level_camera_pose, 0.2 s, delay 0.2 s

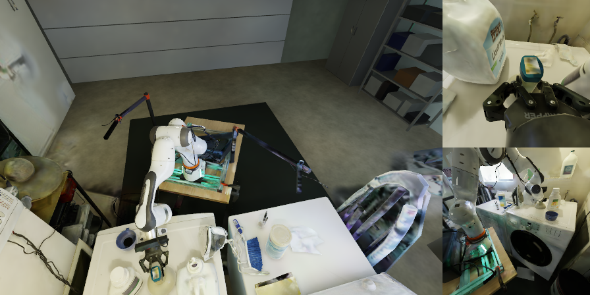R -299 1129 276, 27 54 -80, -95 0 -32, 47. Camera 1206, 0 71 71, 100 0 0
R425782319527554420405500468047

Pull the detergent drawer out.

R426782319527554420405500468065
